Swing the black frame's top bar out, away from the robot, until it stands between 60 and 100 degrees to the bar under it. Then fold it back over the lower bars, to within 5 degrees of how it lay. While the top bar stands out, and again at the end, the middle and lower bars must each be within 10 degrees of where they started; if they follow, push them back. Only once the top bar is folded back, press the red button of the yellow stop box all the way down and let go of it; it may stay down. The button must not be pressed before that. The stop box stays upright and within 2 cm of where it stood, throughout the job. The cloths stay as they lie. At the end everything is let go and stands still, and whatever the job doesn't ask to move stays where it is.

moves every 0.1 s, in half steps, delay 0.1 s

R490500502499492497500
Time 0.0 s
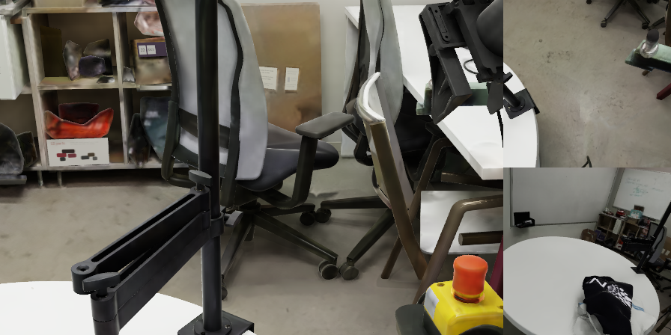C523 R561567442470567568591499541073

R481500503498484495500
R453504508498462488500
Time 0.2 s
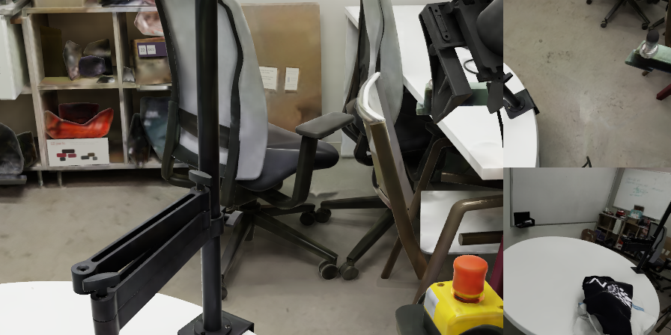C523 R561566443470567568591499541073

R429514509495442481500
R399530507492418473494
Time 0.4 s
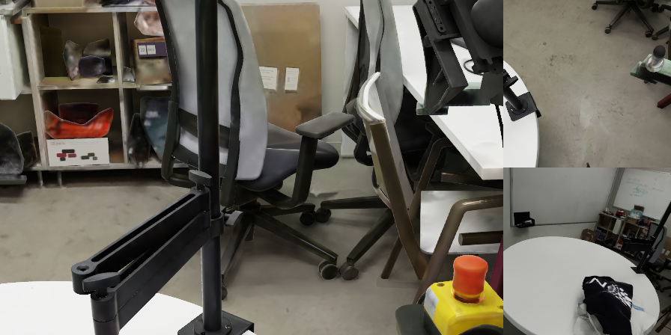C523 R558564444466566567587496548073

R384538503494404469494
R372544493495394470495
